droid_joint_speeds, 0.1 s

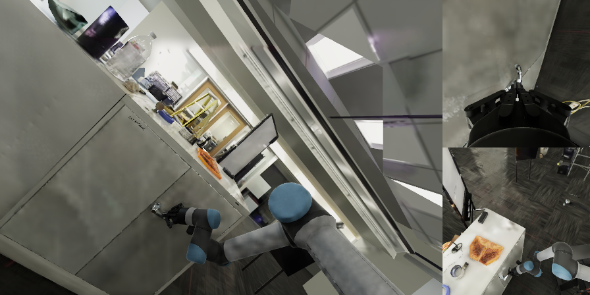R joints -207 -4 74 -197 -73 102, 788 -166 -299, 64 0 -77, -64 55 -53, 1. Camera 421 432 184, 59 -81 -5, -53 -43 73

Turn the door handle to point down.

[-0.02, 0.15, -0.13, -0.01, 0.01, -0.02, 1.00]
